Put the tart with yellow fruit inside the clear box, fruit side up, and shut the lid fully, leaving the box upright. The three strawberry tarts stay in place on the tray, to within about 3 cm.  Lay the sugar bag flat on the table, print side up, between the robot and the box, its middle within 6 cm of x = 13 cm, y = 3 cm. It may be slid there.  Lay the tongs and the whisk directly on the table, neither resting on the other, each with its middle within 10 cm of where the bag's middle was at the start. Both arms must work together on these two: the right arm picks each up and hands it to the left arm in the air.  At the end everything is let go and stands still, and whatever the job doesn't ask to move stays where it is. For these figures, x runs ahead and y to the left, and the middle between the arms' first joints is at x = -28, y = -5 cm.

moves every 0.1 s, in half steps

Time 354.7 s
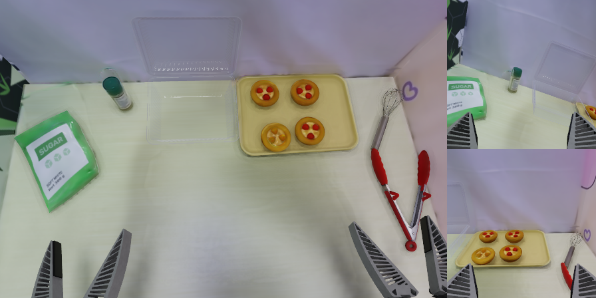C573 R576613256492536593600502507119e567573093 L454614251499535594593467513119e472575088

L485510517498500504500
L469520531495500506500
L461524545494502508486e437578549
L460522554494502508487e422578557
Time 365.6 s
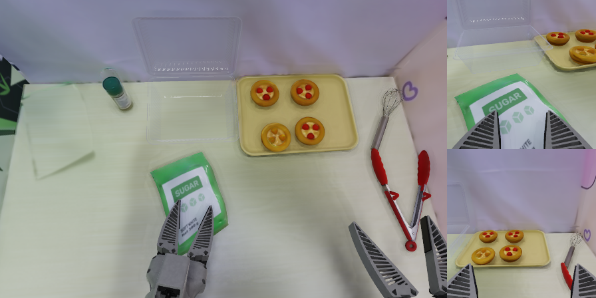C573 R576613256492536593600502507119e567573093 L493647266515553584598501482058e441603121

L537454519498508499505
L553444538503512499505
L555456550504514500510
L557470551503514499508
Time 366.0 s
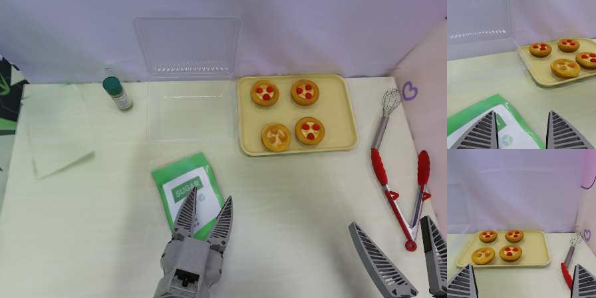C573 R576613256492536593600502507119e567573093 L503639272522553582596501473066e443609132

L557480551503514499505
L537486534503508499500
L537490534503508499508
L552492540501514498508
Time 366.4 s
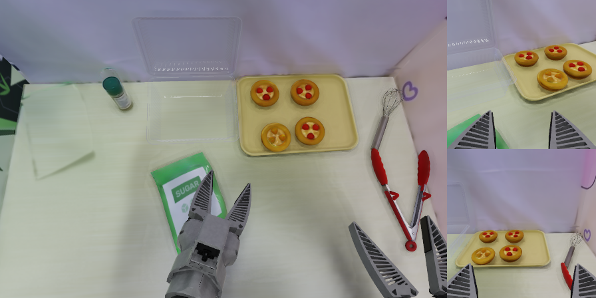C573 R576613256492536593600502507119e567573093 L512638279529552580594500466073e444612144

L559488548501516498505
L540488536503510499500
L541488534503510499508
L547490535501512498508
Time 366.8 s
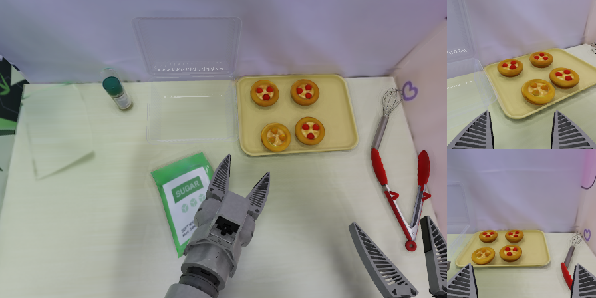C573 R576613256492536593600502507119e567573093 L522636286536551578591500458079e445614156

L545488536503510499505
L537490530503508499500
L524492519
L521490517501504498505
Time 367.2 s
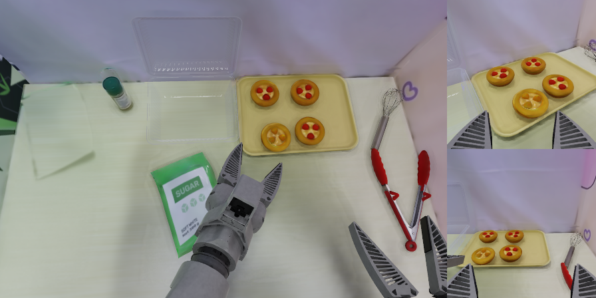C573 R576613256492536593600502507119e567573093 L527635291539551577589501454082e446614163

L523492516501506498505
L521494515
L517494511500504500500
L516494508
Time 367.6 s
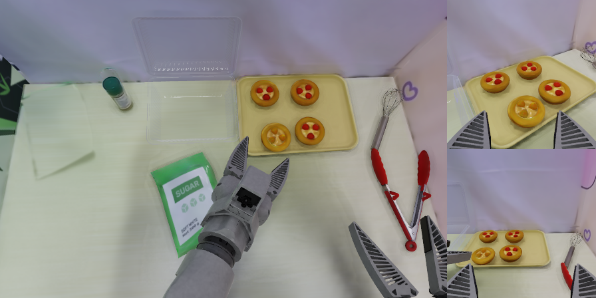C573 R576613256492536593600502507119e567573093 L531634294541551576588501452085e447614168

L512498506500504500500
L512498506e493496514
L510498507
L509498509503502499500
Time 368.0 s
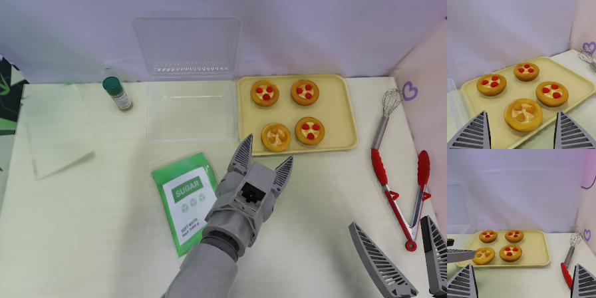C573 R576613256492536593600502507119e567573093 L532634295543551575587501450085e447613170

L509498505
L506496501
L504496500
L504496500
L504496500
L504496500
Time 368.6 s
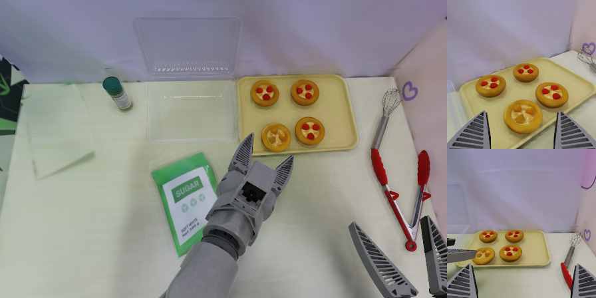C573 R576613256492536593600502507119e567573093 L533634295543550575587501450085e446613171

L504496500
hold
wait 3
L510518516494504504500
L518538531490508506500
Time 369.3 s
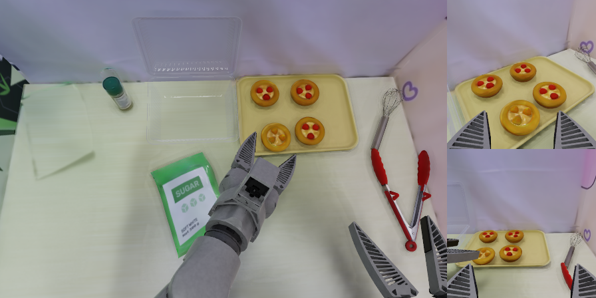C573 R576613256492536593600502507119e567573093 L535637297544552573585500448085e447612174

L515546541488508510500
L514544539489506508500
L512534533490504506500
L510528525493502505500
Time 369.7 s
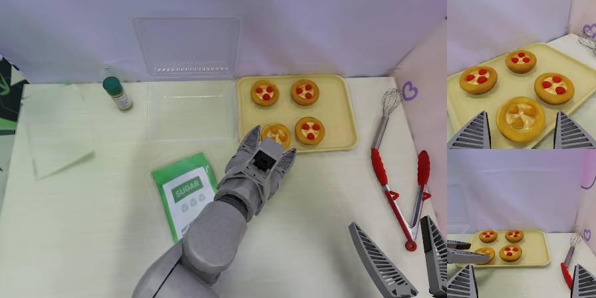C573 R576613256492536593600502507119e567573093 L538645304545559567583500444085e449610186

L508524520494502504500
L506522514496502504500
L505516512496500504500
L504512511
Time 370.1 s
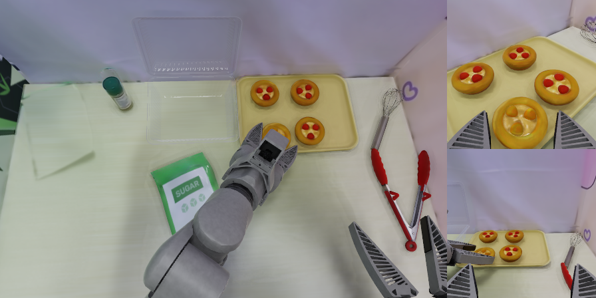C573 R576613256492536593600502507119e567573093 L541648307544562565582500443085e451608191

L498510508
L497510505e494494512
L499508506499500502500e493492514
L495510511
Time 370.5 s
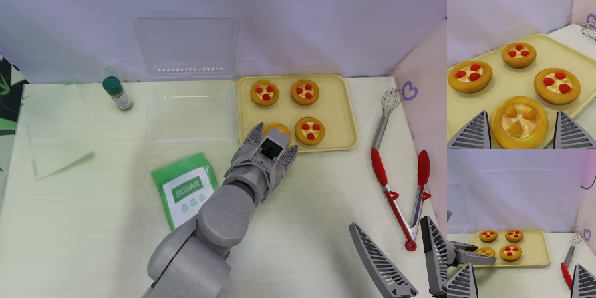C573 R576613256492536593600502507119e567573093 L541650307544563564582500443085e450607193

L497510510498500504500
L501510507
L500506504
L497504501
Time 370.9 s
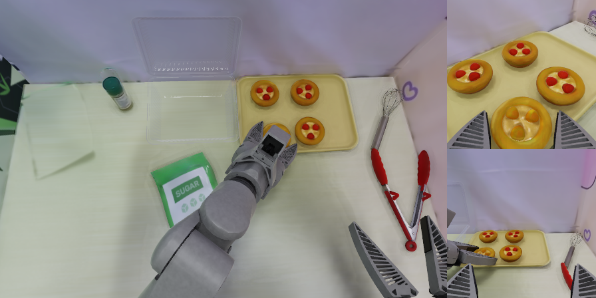C573 R576613256492536593600502507119e567573093 L541651309543564563582501443085e451606194

hold
hold
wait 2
L497502501499500502468
L497502501500500500468
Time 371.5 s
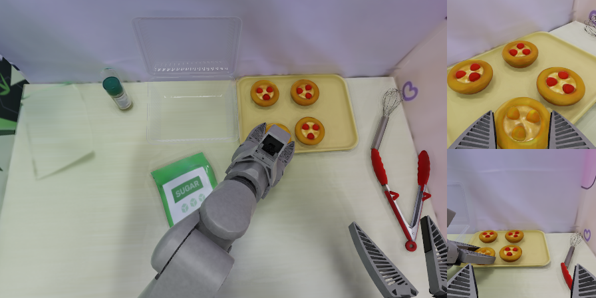C573 R576613256492536593600502507119e567573093 L541651309543564563582501443069e451606194

L498502499500498500484
L497502501500498500484
L497500501500500500484
L497472501506500496490
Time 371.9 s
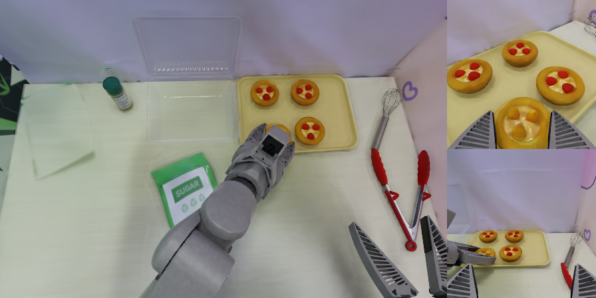C573 R576613256492536593600502507119e567573093 L541650309544564564582501443069e451607193

L496444500513500491490
L488426501517498488490
L479422503517496488490
L462438508512490490490
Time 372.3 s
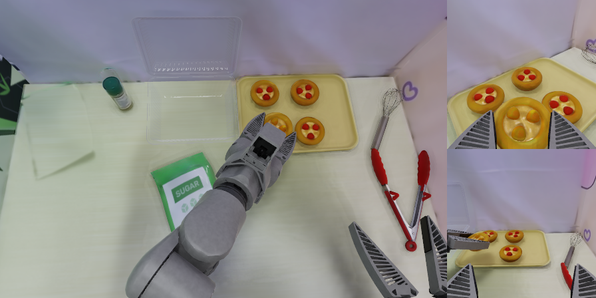C573 R576613256492536593600502507119e567573093 L537636310545553571584501446069e447608188

L447456511508486493490
L462474505505490494490
L456488507502490496490
L441494515501486498490
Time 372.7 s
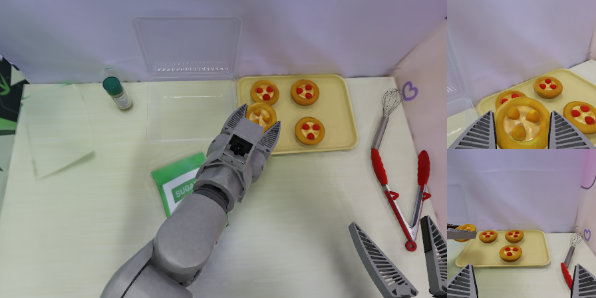C573 R576613256492536593600502507119e567573093 L526631313540549577589501454069e445610183

L434496516498484499490
L461500507498492499490
L462498508498492499490
L444498514498486499490
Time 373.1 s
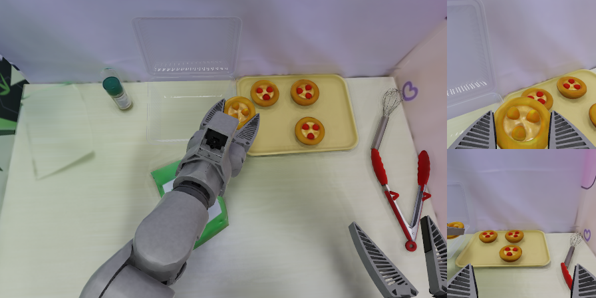C573 R576613256492536593600502507119e567573093 L514631316533550580592500462069e444610181

L436498517498484499490
L462500508498490499490e492498498
L460508509497490501490e489496504
L442514518495488502490
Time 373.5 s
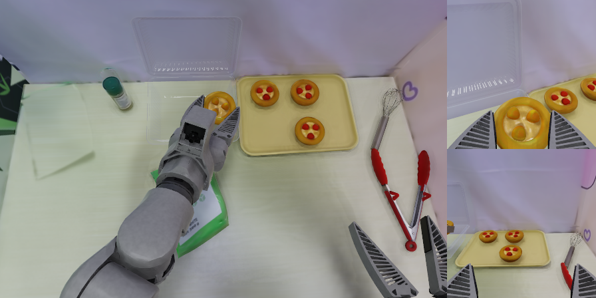C573 R576613256492536593600502507119e567573093 L503632319525552582595500470069e443610181

L440518517495488502490
L455532513490492502490
L462546512487494503490
L471540512487496503490
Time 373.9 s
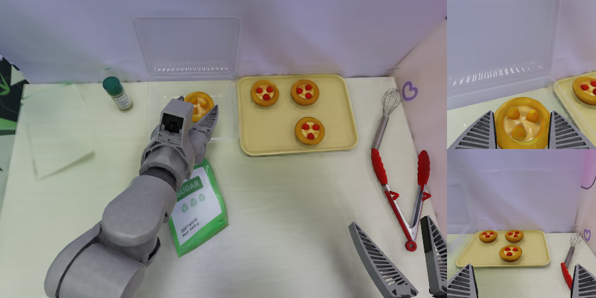C573 R576613256492536593600502507119e567573093 L493639322519558579597501476069e443609183

L485538508490498502490
L493534505493500501490
L496530503494500499490
L500522504496500500490
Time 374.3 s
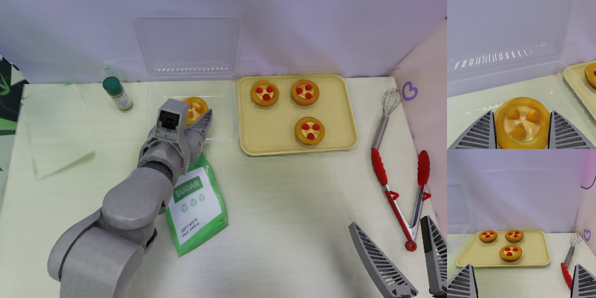C573 R576613256492536593600502507119e567573093 L490646322518562576597501477069e442608185

L500516504e487492512
L503508504e487492509
L496508504499500502490
L504508502
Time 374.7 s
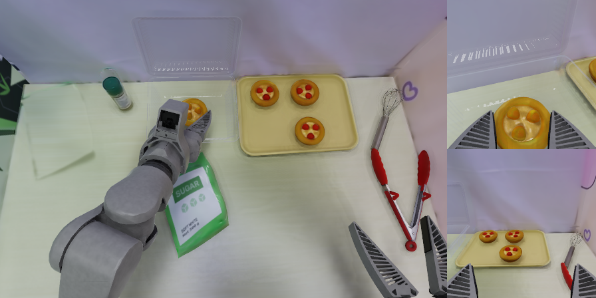C573 R576613256492536593600502507119e567573093 L490649323517563575597501477069e440607186

L504508500
L504510502498500499490
L504512502
L506508501
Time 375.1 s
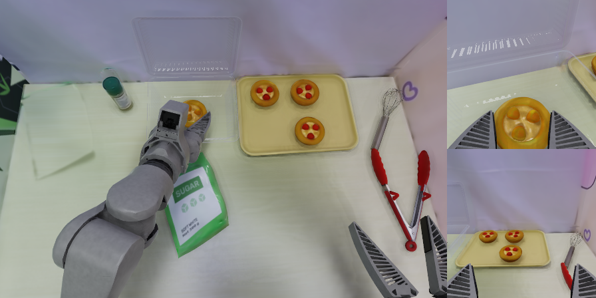C573 R576613256492536593600502507119e567573093 L490651323517564575597501477069e440607187

L506502501e490494506
L504502500e490494506
hold
hold
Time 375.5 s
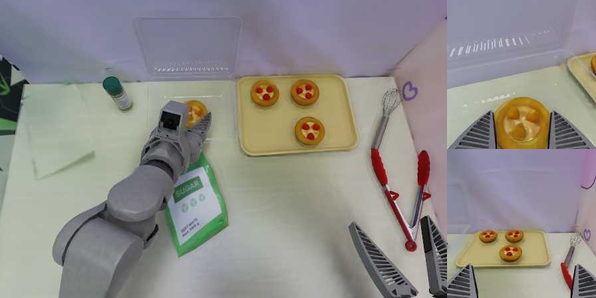C573 R576613256492536593600502507119e567573093 L490651323517564575597501477069e439606187

hold
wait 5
L500500500498500499520
L500500500498500499520
L498500499500500500516
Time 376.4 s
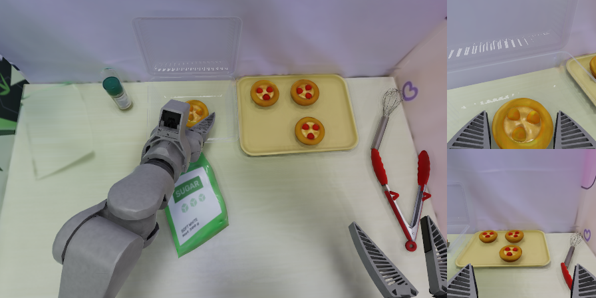C573 R576613256492536593600502507119e567573093 L491651323518564575597500477086e439606187

hold
hold
hold
hold
R508504511498504499500 L500472496505498498500
